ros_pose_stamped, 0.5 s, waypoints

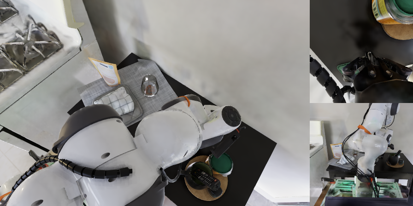R 576 -172 16, 3 17 -99, -98 18 0, 13. Camera 232 -205 912, 35 29 -89, 64 -77 -1
pose: {position: {x: 0.5756, y: -0.1716, z: 0.0161}, orientation: {x: -0.638, y: 0.766, z: 0.056, w: 0.065}}
gripper: {position: 0.0133}

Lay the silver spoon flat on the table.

pose: {position: {x: 0.5746, y: -0.1679, z: 0.0422}, orientation: {x: -0.635, y: 0.768, z: 0.058, w: 0.063}}
gripper: {position: 0.0646}
